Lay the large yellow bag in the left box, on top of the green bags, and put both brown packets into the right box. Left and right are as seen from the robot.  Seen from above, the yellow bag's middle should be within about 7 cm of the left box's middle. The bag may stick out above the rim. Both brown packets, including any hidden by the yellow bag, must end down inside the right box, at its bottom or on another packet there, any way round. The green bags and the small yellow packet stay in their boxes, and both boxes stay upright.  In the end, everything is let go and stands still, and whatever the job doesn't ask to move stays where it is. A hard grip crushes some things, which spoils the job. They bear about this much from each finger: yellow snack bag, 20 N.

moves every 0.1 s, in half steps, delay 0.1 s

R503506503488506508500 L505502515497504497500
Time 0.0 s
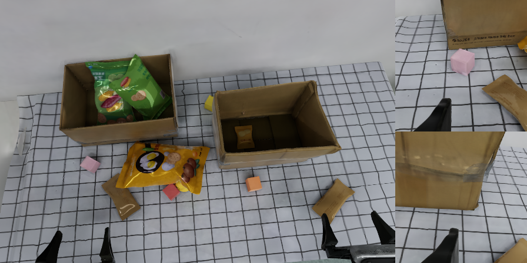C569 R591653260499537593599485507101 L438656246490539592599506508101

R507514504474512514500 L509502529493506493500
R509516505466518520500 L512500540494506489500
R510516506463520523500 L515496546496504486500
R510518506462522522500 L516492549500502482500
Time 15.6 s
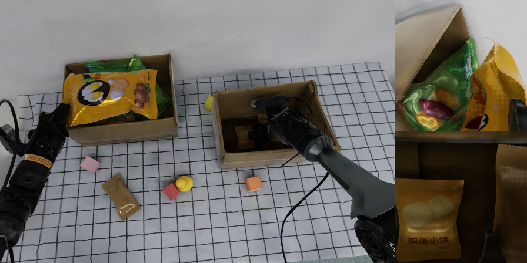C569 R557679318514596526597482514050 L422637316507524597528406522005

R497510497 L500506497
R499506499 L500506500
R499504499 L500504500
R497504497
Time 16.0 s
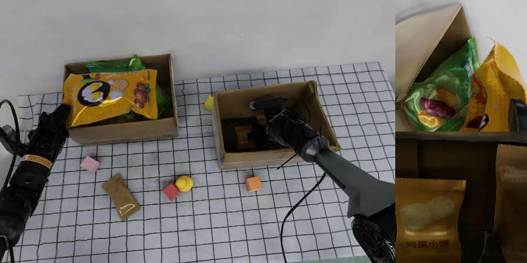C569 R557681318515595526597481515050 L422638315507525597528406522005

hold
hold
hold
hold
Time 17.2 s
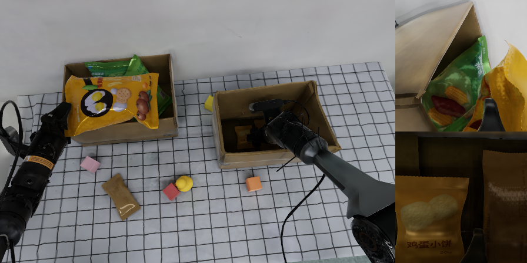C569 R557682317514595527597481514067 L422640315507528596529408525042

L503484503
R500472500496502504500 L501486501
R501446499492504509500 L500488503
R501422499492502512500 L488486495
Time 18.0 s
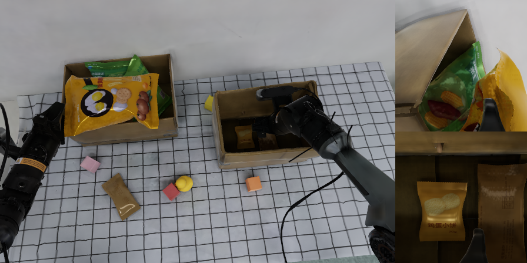C569 R555666318505597525599491514067 L419638313507526596528407523042

R504432496502500504500 L462480464506498502500
R503418497506500505500 L453474453507496504500
R504436498 L468486461
R509436492507500504500 L473486458504496504500
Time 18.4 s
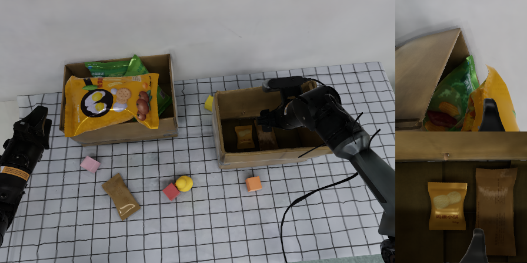C569 R555654318502596528599494514067 L412633308505522597530406520042

R515432486512502505500 L473482449507496504500
R517418481516502506500 L471476442510494506500
R515440484512502505500 L478484456507496504500
R505450473510500504533 L487490464506496505500
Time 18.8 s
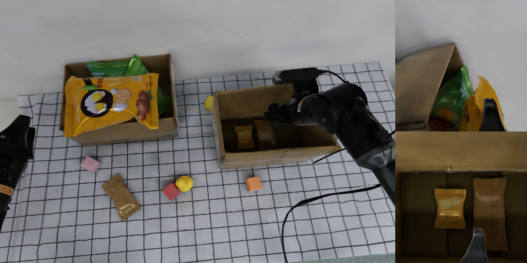C569 R556641317498593536599496514067 L406629301502517599531406516042

R495452461510498504533 L490492469505496507500
R489446453514496505520 L491492468505496507500
R462456456512492505500 L493494478503498505500
R442470460507488504500 L498502487
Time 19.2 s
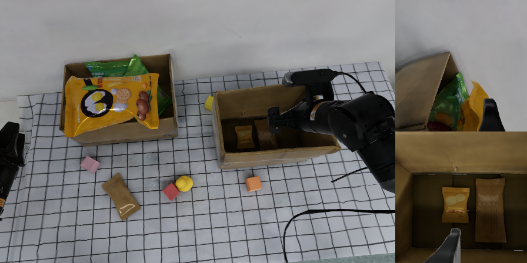C569 R555632311495590543599499515099 L404626296499513599534407513042

R426482463503486503500 L502506494
R446492473500490500500 L501508496
R445494475500490500500 L501508496
R438498474499488499500 L501508496
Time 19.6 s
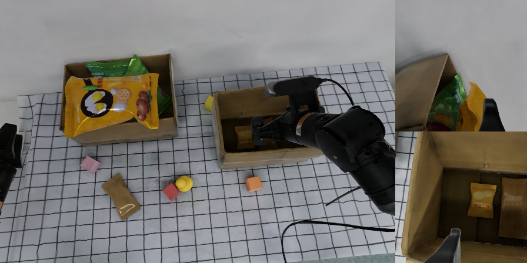C569 R544629305489589545597501523099 L404626295499512599534407512042

R426500472499484499500 L503506497
R442506481497488497500 L501504499
R441516482496490496500
R435520480496488496500
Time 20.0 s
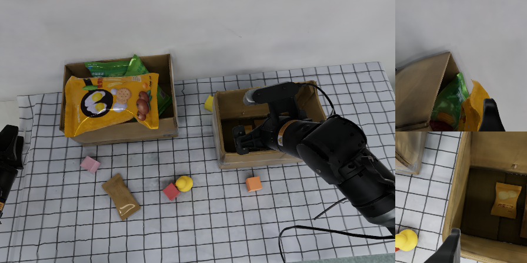C569 R533627300484588544595502531099 L404627295500513599535407512042

R421522475496486496500
R441520482496490496500
R441524482497490495500
R435526480497490495500
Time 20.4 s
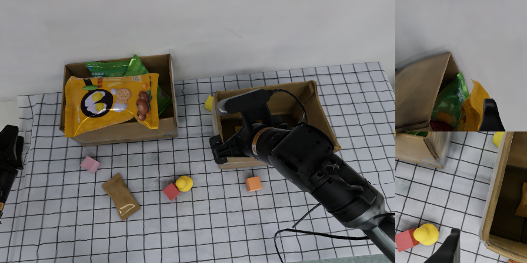C569 R522629297480589542593503538099 L404627295500513599535407513042

R424530478497488495500
R441526482497490495500
R444530482497490495500
R438534480498490496500
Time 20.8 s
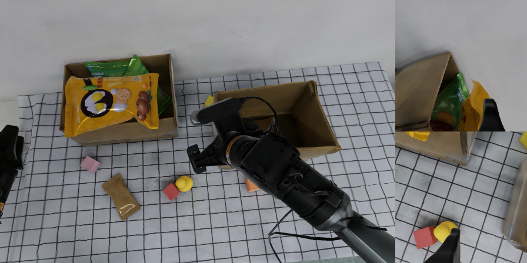C569 R511631293478589540590503544099 L404627295500513599535407513042

R425538476498488496500
R441532482498490496500
R440534484500490497500
R434536484501490499500
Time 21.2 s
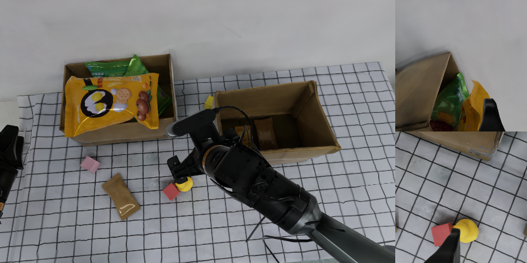C569 R501636289477590537587502550099 L404627295500513599535407513042

R422542479501490499500
R440536484501492499500
R441540482501492499500
R438544482501492499500
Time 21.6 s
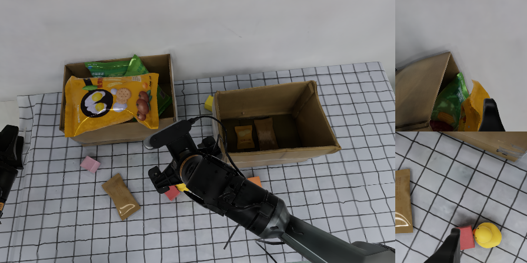C569 R492640285475590536584502554099 L404627295500513599535407513042

R428550479501490499500
R442542484501492499500
R444546482501494499500
R441550482501494499500
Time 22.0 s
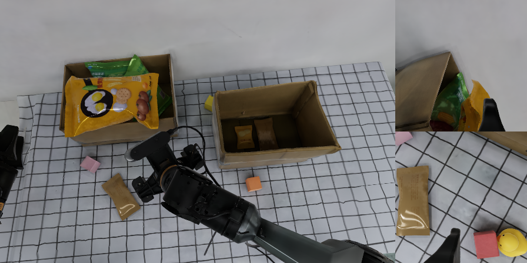C569 R482647281473590534581502558099 L404627295500513599535407513042

R432556477503492497500
R446548482503494497500
R449550482501494499500
R445554481503494500500
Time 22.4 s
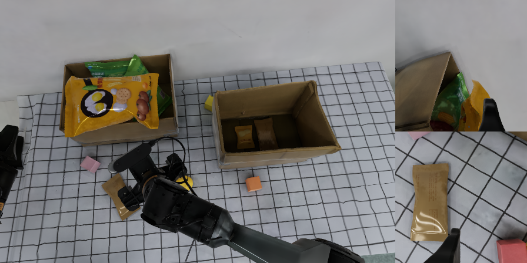C569 R473654278473590534579501561099 L404627295499513599535407513042

R436560478503494500500
R449552482
R452554482501496499500
R448556483500496500500
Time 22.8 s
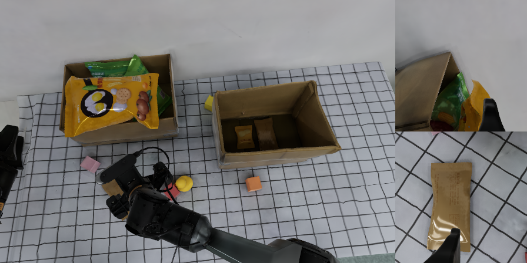C569 R464662274471590533577501564099 L404627295499513599535407513042

R442560481
R452554482501496499500
R462550482
R471542488
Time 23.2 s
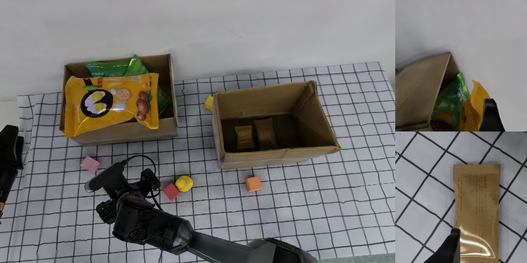C569 R456669271470590532575502566099 L404627295499513599535407513042

R475538492
R481536491
R485532492
R490530494
